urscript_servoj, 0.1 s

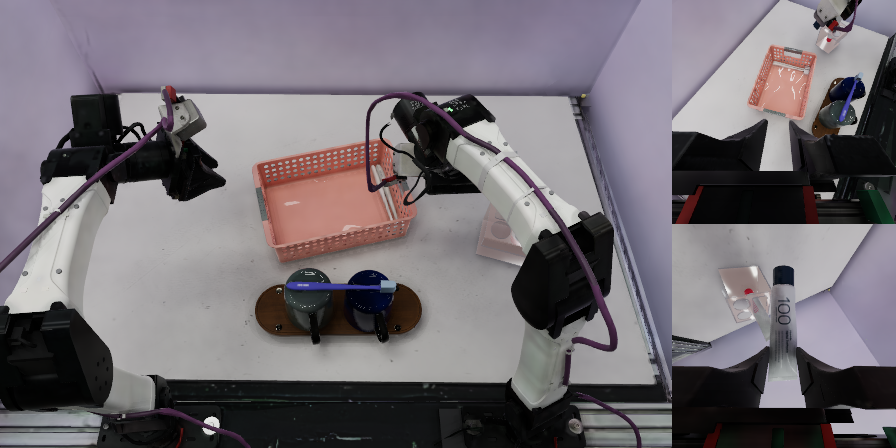R joints 26 108 104 -77 36 -58, 381 -253 221, 38 -46 -80, 90 -3 44, 44. L joints 5 82 77 -42 57 42, 351 203 265, 43 -80 -41, -88 -47 0, 34. Camera -167 0 952, 52 1 -86, 0 -100 -1
servoj([0.4522, 1.8900, 1.8218, -1.3499, 0.6246, -1.0180]) # right
rq_move(125) # right
servoj([0.0795, 1.4383, 1.3446, -0.7377, 0.9903, 0.7398]) # left
rq_move(156) # left

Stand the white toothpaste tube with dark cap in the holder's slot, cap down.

servoj([0.4795, 1.8699, 1.7516, -1.3752, 0.7624, -1.1864]) # right
rq_move(255) # right
rq_move(155) # left
